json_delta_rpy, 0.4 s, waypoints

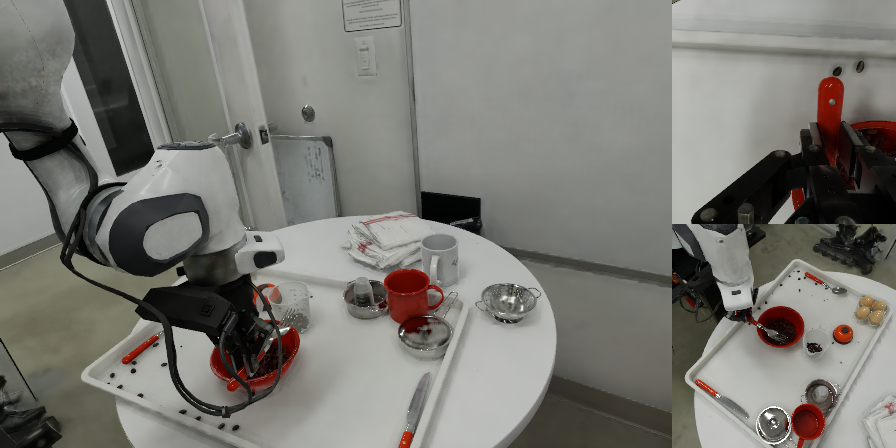R 433 -66 122, -3 1 -100, -15 99 1, 14. Camera 120 -516 576, 72 55 -43, 54 -83 -14

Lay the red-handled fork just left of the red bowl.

{"arm": {"position": {"x": 12.8, "y": 157.8, "z": -25.3}, "rotation": {"roll": -0.5, "pitch": -1.1, "yaw": -2.2}, "grip": 0.00}}
